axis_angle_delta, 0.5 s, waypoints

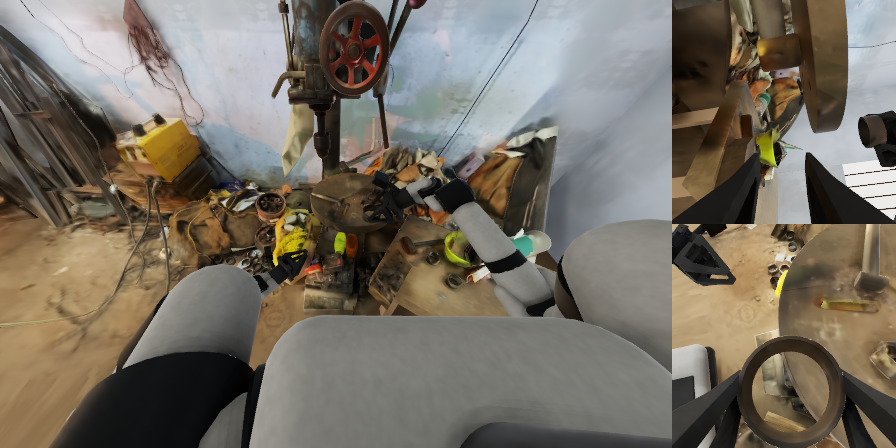R 514 -53 345, 19 71 -68, 97 -23 2, 60. L 458 180 188, 73 -68 0, -11 -12 99, 30. Base. Camera 64 61 756, 69 1 -72, 1 -100 0

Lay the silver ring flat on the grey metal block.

right position: -5.2 -7.9 -12.1; rotation: 0.05 0.16 -0.99 7.4; gripper: 1.9
left position: 0.0 0.0 0.0; rotation: 0.27 0.62 -0.74 0.1; gripper: 2.9
base: 0.0 0.0 0.0
